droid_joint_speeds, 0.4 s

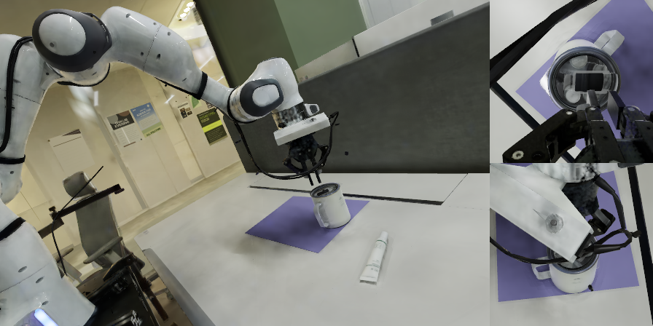R joints -13 45 2 -92 -1 137 -61, 676 -137 140, -1 0 -100, -76 65 0, 18. Camera 180 -693 407, 48 86 -19, 77 -51 -39

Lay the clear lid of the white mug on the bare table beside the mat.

[-0.03, -0.01, 0.03, 0.00, -0.03, 0.00, 0.01, 0.79]
